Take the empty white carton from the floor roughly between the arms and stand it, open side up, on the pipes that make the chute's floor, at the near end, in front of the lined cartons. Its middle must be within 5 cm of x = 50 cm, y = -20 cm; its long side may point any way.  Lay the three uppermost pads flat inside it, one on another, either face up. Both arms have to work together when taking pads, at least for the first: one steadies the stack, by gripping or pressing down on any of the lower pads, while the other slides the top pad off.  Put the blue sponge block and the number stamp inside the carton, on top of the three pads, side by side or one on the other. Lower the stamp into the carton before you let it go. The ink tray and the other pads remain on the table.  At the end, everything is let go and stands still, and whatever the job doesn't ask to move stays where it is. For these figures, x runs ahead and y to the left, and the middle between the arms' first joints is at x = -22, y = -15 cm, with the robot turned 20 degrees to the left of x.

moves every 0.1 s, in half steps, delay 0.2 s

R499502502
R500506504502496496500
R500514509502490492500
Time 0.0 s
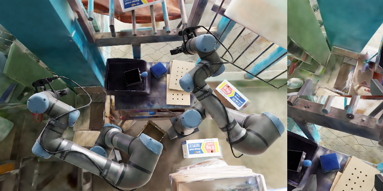C572 R548752402482587546593500537087 L380753337482588544594502534087

R500524515502484486500
R500532520503478484500
R501540522503474479500
R502546525505468476500
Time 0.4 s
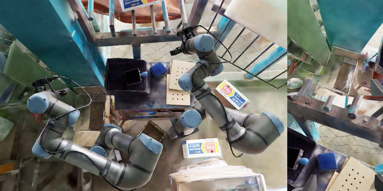C572 R548755404483587546590494543087 L380753337482588544594502534087

R503552528504466473500
R504556530505462471500
R506560529502460468500
R509564528503456466500
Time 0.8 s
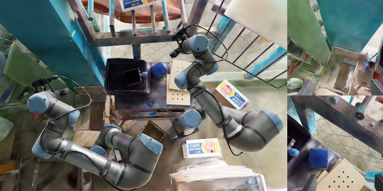C572 R548764408488588545578480560087 L380753337482588544594502534087

R512568527501454465500
R513572528501452465500
R514572526499450464500
R516572523497450463500
